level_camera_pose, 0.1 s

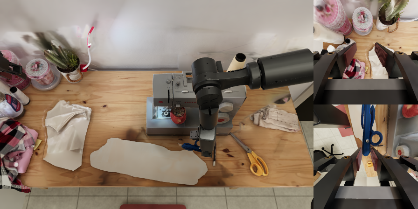R 181 801 241, 18 98 -4, 20 0 98, 23. L -569 779 539, -1 96 28, 100 0 3, 50. Camera 1050, 0 88 47, 100 0 0
R545700310518598496520500598023 L358695385499596528600500503050

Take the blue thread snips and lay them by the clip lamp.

R540697309518598498516499599000 L358695385500596529600500503050
